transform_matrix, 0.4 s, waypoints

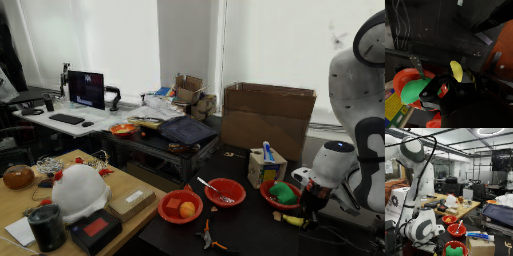R 395 -82 19, 11 -5 -99, -50 86 -9, 53. Camera 273 594 611, 68 -63 -37, -67 -74 1
matrix: -0.858 -0.502 0.107 0.395 -0.509 0.859 -0.047 -0.082 -0.068 -0.095 -0.993 0.019; gripper: 0.053

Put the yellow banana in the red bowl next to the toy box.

matrix: -0.858 -0.502 0.105 0.395 -0.509 0.860 -0.048 -0.082 -0.066 -0.095 -0.993 0.019; gripper: 0.010
